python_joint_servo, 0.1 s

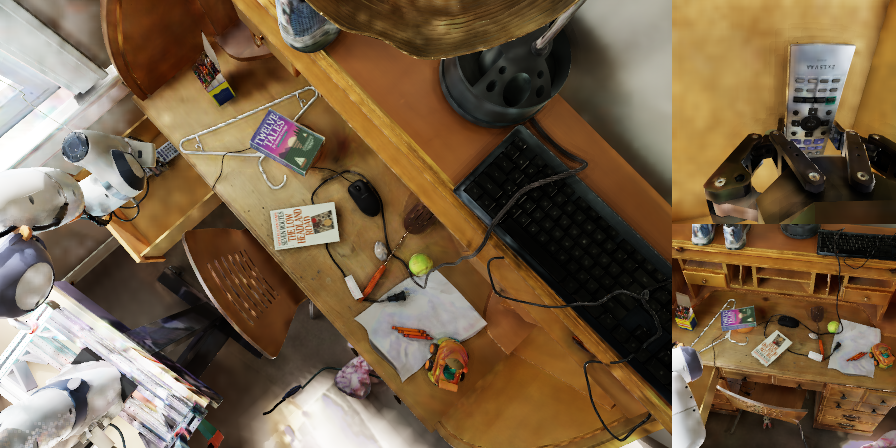R joints 21 63 7 -98 -45 171 81, 540 347 30, 17 8 -98, 22 97 12, 51. Camera 627 -287 1091, 7 5 -100, 58 -81 0
arm.servo_j([0.368, 1.105, 0.126, -1.717, -0.777, 2.985, 1.408])
arm.gripper.move(0.051)

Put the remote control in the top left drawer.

arm.servo_j([0.340, 1.132, 0.163, -1.681, -0.771, 2.960, 1.364])
arm.gripper.move(0.011)
